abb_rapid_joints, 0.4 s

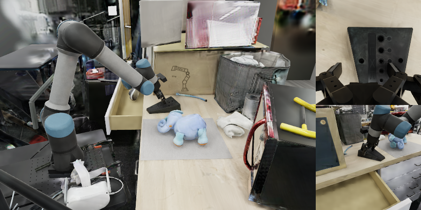R joints -147 -68 112 -159 -95 11, 435 -474 44, 16 -41 -90, -94 -35 0, 85. Camera -839 -412 657, 89 -2 -45, -3 -100 0
MoveAbsJ [-147.5,-68.4,112.4,-159.4,-95.0,10.8], vmax, fine, tool0;
g_MoveTo 84.7;

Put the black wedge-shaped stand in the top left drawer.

MoveAbsJ [-147.5,-71.0,114.5,-158.8,-95.0,10.7], vmax, fine, tool0;
g_MoveTo 84.9;
